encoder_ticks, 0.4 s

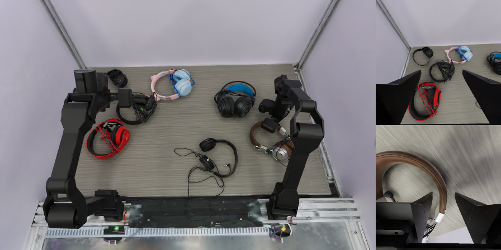R joints -7 122 89 -61 5 -57, 374 -369 29, -8 -8 -99, 76 -65 -1, 45. L joints -1 69 74 -43 0 1, 354 296 298, 78 -3 -63, -4 -100 -1, 86. Camera -171 9 960, 51 2 -86, 0 -100 -2
1966,3431,3059,1349,2105,1402,45,2032,2837,2887,1557,2053,2058,86

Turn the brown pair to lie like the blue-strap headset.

1966,3438,3051,1361,2108,1403,44,2032,2837,2887,1557,2053,2058,86
